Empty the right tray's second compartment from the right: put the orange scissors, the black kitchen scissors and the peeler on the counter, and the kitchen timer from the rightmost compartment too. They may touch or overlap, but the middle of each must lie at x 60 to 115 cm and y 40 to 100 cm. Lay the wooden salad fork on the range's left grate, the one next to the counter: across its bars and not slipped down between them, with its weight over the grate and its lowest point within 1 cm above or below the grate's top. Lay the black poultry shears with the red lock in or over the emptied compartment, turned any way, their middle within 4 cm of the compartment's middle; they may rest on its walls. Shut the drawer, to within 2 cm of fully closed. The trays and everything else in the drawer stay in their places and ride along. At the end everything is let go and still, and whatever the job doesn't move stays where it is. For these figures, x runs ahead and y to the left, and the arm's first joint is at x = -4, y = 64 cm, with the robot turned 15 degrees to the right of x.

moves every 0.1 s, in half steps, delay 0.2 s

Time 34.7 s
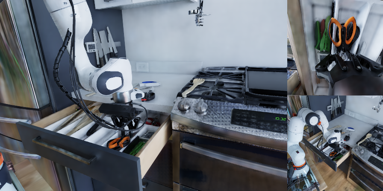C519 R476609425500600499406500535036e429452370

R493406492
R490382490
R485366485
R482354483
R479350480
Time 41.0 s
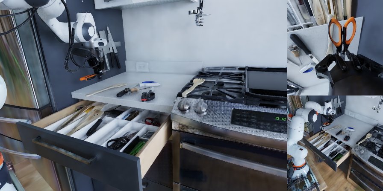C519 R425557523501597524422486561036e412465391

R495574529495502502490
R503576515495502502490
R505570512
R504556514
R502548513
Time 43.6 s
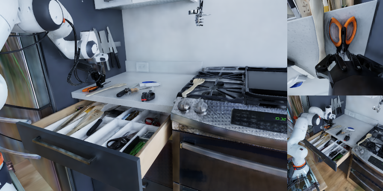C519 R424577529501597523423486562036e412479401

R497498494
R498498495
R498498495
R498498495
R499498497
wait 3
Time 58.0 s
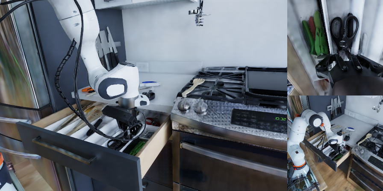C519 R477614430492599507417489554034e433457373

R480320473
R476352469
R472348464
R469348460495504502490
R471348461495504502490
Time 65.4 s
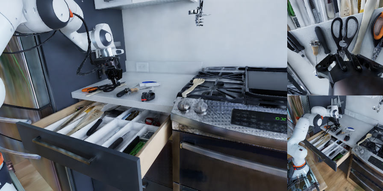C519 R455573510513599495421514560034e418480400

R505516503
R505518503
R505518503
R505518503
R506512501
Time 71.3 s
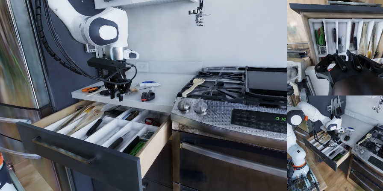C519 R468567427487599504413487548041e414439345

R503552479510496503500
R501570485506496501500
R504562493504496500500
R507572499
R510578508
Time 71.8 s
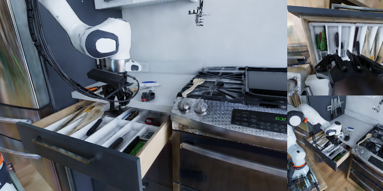C519 R468579419485599506413484546041e416440347

R509580512504496502500
R508576514
R507566517
R506556522504496500500
R504544525504496500500
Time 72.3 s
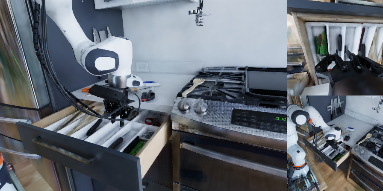C519 R468591417485599506413484547041e420443354

R506534526506496501500
R506528526506496501500
R509522525506496501500
R511520526
R511520526
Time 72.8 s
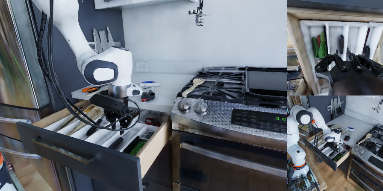C519 R467599417485599506413484546041e423445360

R512520527
R512516527
R513512526
R513506526
R513502526
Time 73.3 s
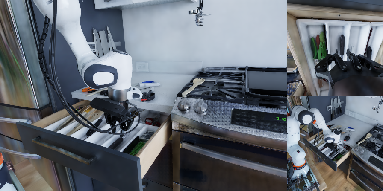C519 R467601417485599506413484546041e424447362

R512500525
R512500525
R511500522
R508502515
R502502508
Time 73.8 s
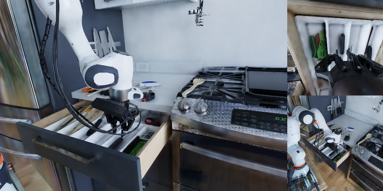C519 R468601419485598508412483545041e425447363

hold
R496500498
R495498497
R496498498
R496496498
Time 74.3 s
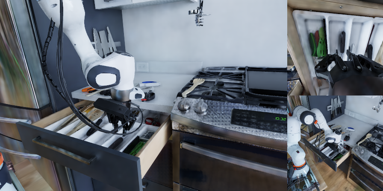C519 R469602420484598508412482544041e425448364

R496496498
R497496496
R496496498
R496496498
R497496496
R496496498
R497496496
R497496496
R497496496
R499496497
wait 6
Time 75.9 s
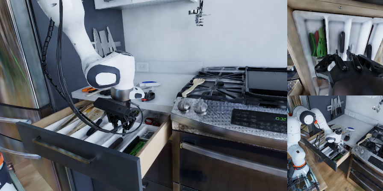C519 R469602420484598508412482544041e425448364

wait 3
R500516500
R497532501501500503500
R497546501503500504500
R498560504502500505500
R502566505
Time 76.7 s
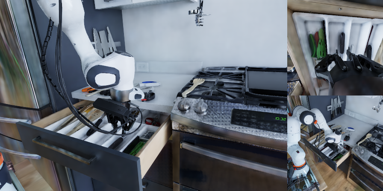C519 R467603419482598509413480545041e426449365

R503566511
R508562515
R509556516
R517548511502500492500
R521542507499500490500
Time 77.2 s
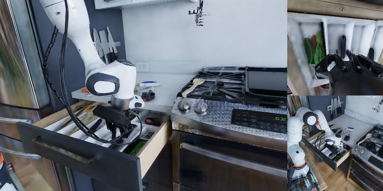C519 R466610417480598509413478545041e429451368

R526532503498500487500
R530526500496498486500
R532520499495498484500
R533520493493498483500
R533520490492500482500
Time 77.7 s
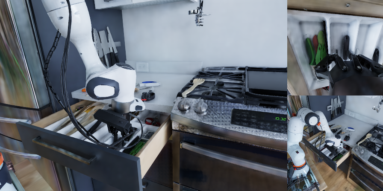C519 R469612416484598508412482545041e430453370

R529518489491500484500
R523516492491502484500
R519516494492502485500
R510512503492502485500
R501508510492502485500
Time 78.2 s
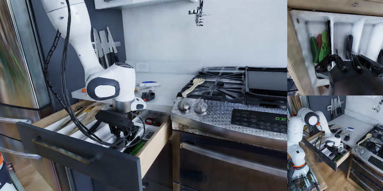C519 R471612415488599505411487544041e429453371

R499506511494502485500
R494508515497502489500
R492510514498502492500
R492512514498502492500
R492512514498502492500
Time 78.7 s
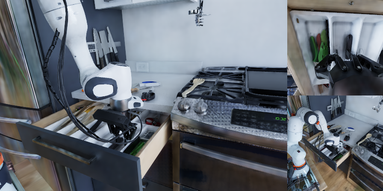C519 R470612416492600503411491545041e427453372

R491518516498500492500
R493522517497500494500
R493524512497500494500
R495524509498500495500
R495524509498500495500
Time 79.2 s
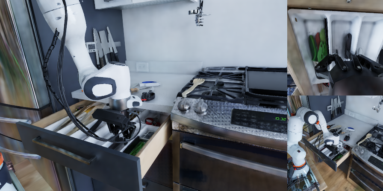C519 R470612417493600504411492545041e426453372

R495524509498500495500
R495524509498500495500
R495524509498500495500
R495524509
R496524507
R496524507
R496524507
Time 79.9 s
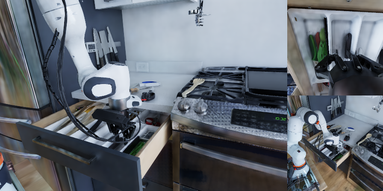C519 R470612418494600504411492545040e426453372

R495510504498502499495
R494494503501502503495
R491484504503502511500
R489474503507502517500
R482474508512502525500
R481476517515500526500
R485486524514498521500
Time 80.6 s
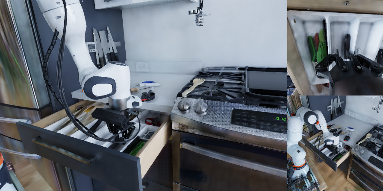C519 R468611417487599506412486546036e427452371

R486496529512498516500
R490510526508498511500
R493522526505498507500
R496522523503498506500
R500528521502498505500
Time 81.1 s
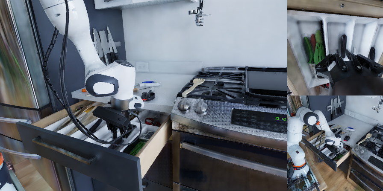C519 R466610418481598510413478545036e429452369

R500532521
R501532519
R501530519
R501530519
R500532516
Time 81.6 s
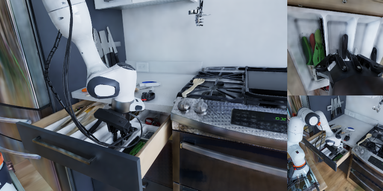C519 R466612419479597510414477545036e430453370

R501536514
R501536514
R501536514
R501536514
R501536514
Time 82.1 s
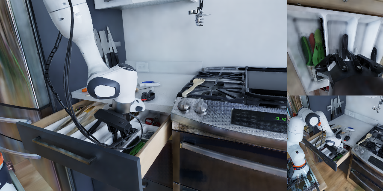C519 R466613419479597511414476545036e431453370

R501536514
R501536514
R501536514
R501536514
R509534509500498500500
R514532503499498497500
R522532498497498494500
R530532491496498491500
R534530487493498487500
R539530483492498485500
R538528480492500485500
R536528476490500485500
R534528475488502484500
R530528475488502484500
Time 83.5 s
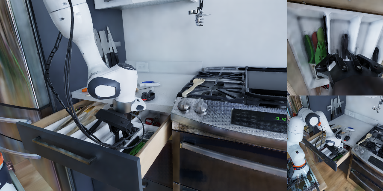C519 R469612419482598510412480544036e431453371

R527526476490502485500
R524526477490500485500
R524526477491500488500
R521526477491500491500
R519526478493502492500
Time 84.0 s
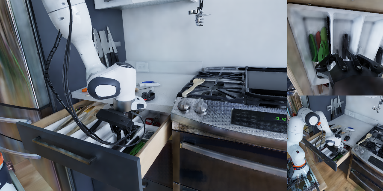C519 R471612418487599508412485544036e430453371

R517526477493502492500
R516526479493502492500
R515526481492502493500
R515526481494502494500
R515526481494500494500
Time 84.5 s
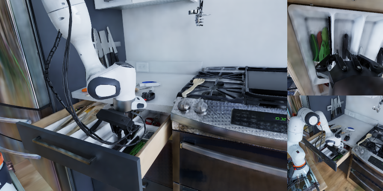C519 R472612417488599507412486545036e429453371

R509512487494500494500
R504500493494500494500
R496488498491500491500
R487476502492502486500
R480478512493502487500
R474482522495502488500
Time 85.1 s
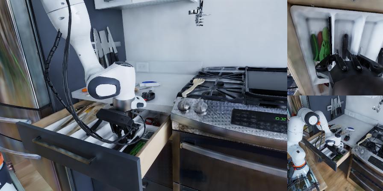C519 R471611417490599504411490545036e427453372

R486496522499502490500
R500508516499502493500
R510516510499502493500
R511518508
R513522509
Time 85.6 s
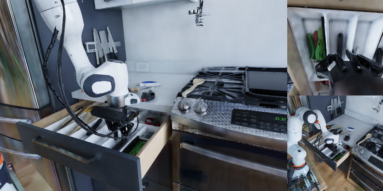C519 R468611420493600503411493545036e424453373

R513526509
R514528512
R513524514
R513518514
R514512512
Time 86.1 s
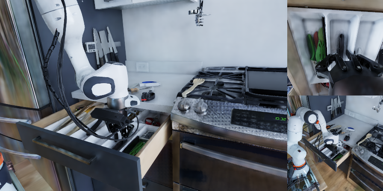C519 R468613419494600501411494544036e425454374

R514510512
R514508512
R514508512
R514508512
R513508514
R513508514
R511508513
R509508509
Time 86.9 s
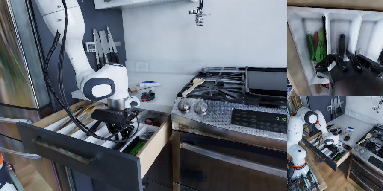C519 R469614420495600502411495545036e425454375

R504506505
R501504503
hold
hold
hold
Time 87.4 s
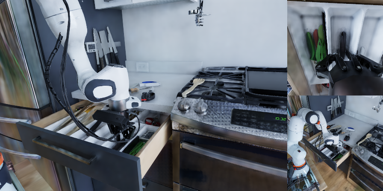C519 R470615421495600502411495546036e426455376

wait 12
R498496499500500500464
R498496499500500500464
R499498497500500500467
R499498497500500500475
R499498497500500500476
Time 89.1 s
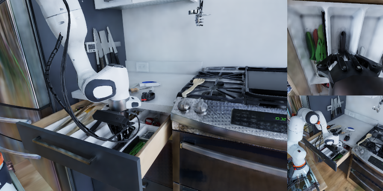C519 R470615421496600502411495545024e426455376

R499498497500500500476
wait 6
R499474497
R497450494
R496418491
R490396490
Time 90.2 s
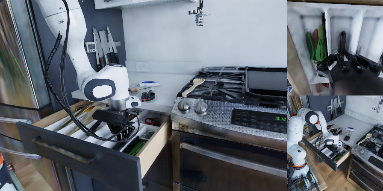C519 R471612420497600503411496545024e424452372

R483368489
R482350488
R480340487
R481334485
R484344484
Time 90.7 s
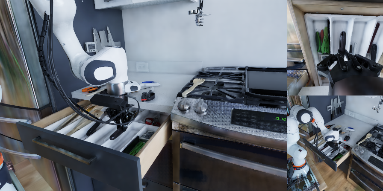C519 R471592420497600503411496545024e419444358

R486354483
R488402484
R494446485
R500482487493502501490
R504500489491502500490
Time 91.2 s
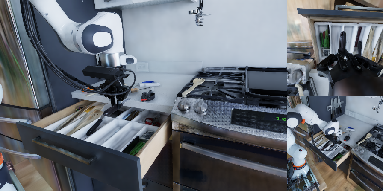C519 R468567420495600506411493544024e413438337

R508506490491502500490
R509504491492502498490
R509502496494502499490
R509502500
R507500504
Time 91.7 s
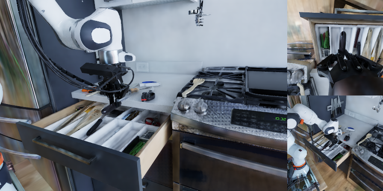C519 R468568418495600504411494545024e413438334

R506500506
R505500507
R502500505
R500500504
hold
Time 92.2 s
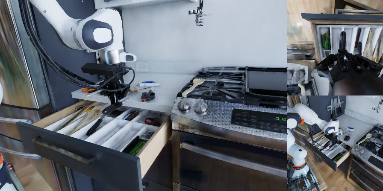C519 R469568418495600502411495546024e413438335

hold
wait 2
R519484515
R540472531
R551466539
R564466551
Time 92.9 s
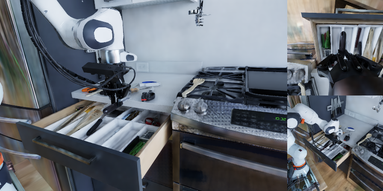C519 R472565420496600502412495546024e414438338

R567472557
R572474564
R558484552
R561490556
R564496558499498502490
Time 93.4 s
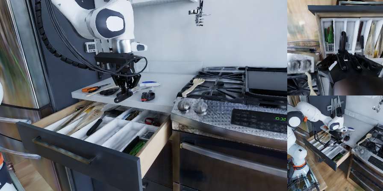C519 R482559428497600502412496548024e416439344

R575496564
R563498552
R568502555500500500490
R573506558
R580506562501500503490
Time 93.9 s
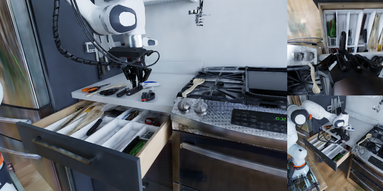C519 R493557437498600501413498549024e420443355

R570508552
R573510554501500503490
R576512557
R583510566502500501490
R570510556
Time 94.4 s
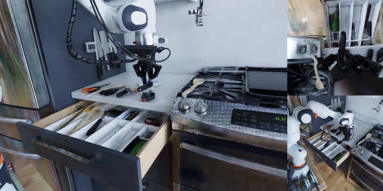C519 R506556446499600500414499552024e425450367

R572512560501500503490
R574514561501500503490
R582512567
R570514559503500504490
R569532558
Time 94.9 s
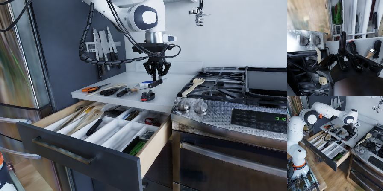C519 R518555455501600498416502554024e431459377

R570548559504500505490
R573558563505502503490
R557550549
R540560535504500505490
R523564524504500505490
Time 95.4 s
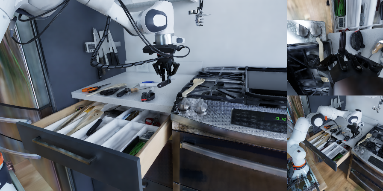C519 R528561463502600498416503554024e438470385

R514562517506500506490
R509558512508500507490
R512542511509500505490
R514536512510500503490
R516532513511500501490
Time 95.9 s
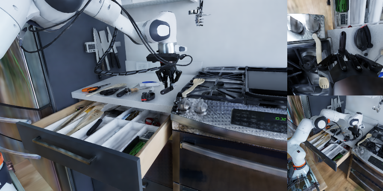C519 R528570463501600495416503554024e441476388

R515532515512500502490
R515528515512500502490
R514530512512500502490
R514530512511500501490
R512532511511500501490
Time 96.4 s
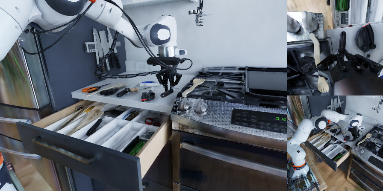C519 R529573464501600495416503554024e441477389

R512532511510500503490
R512528511511500504490
R512522511512500502490
R514516512512500502490
R512514511511500501490
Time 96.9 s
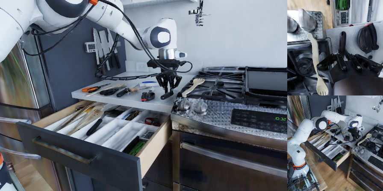C519 R529575464501600495416503554024e442478389

R510514510511500501490
R510514510511500501490
R511514506510500503490
R506510501505498503490
R503506499
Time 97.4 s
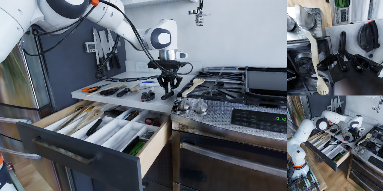C519 R530577465500600499417501555024e443479389

hold
R496498503
R496498503
hold
hold
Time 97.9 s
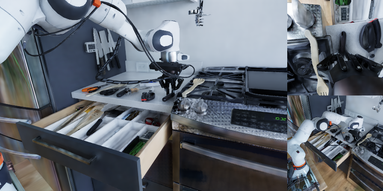C519 R530578465499600500416500554024e444479389

hold
hold
hold
hold
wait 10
R498500499500502500516
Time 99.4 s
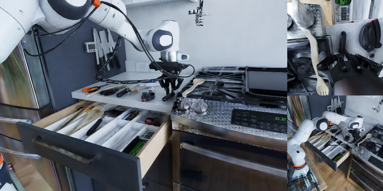C519 R531577465500600500416500554024e443479389

R498500499500502500516
R498500499500502500516
R498500499500502500509
hold
hold
